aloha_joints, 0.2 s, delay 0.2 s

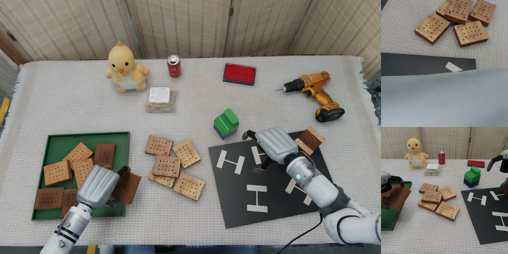R joints 53 -63 -2 -98 -57 47 0, 442 -200 147, -7 65 -75, 98 19 7, 91, tips -23 73 143, -26 152 150, -37 81 95, -41 87 70, -53 92 57. L joints -49 -83 22 -100 62 87 27, 367 194 112, 15 -39 -91, 88 -36 30, 85, tips 0 74 139, 12 150 148, 23 82 97, 37 84 82, 59 86 88. Camera 197 -27 902, 41 1 -91, -3 -100 -2
[-0.856, -1.442, 0.391, -1.740, 1.085, 1.526, 0.466, 0.83, 0.000, 0.074, 0.139, 0.012, 0.150, 0.148, 0.023, 0.082, 0.097, 0.037, 0.084, 0.082, 0.059, 0.086, 0.088, 0.922, -1.092, -0.042, -1.708, -0.992, 0.825, 0.003, 0.88, -0.023, 0.073, 0.143, -0.026, 0.152, 0.150, -0.037, 0.081, 0.095, -0.041, 0.087, 0.070, -0.053, 0.092, 0.057]

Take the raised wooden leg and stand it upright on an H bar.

[-0.972, -1.433, 0.416, -1.603, 1.278, 1.443, 0.281, 0.40, 0.000, 0.074, 0.139, 0.012, 0.150, 0.148, 0.023, 0.082, 0.097, 0.037, 0.084, 0.082, 0.059, 0.086, 0.088, 0.835, -1.149, 0.015, -1.633, -1.280, 0.828, 0.383, 0.93, -0.023, 0.073, 0.143, -0.027, 0.151, 0.150, -0.037, 0.081, 0.095, -0.041, 0.087, 0.070, -0.053, 0.092, 0.057]
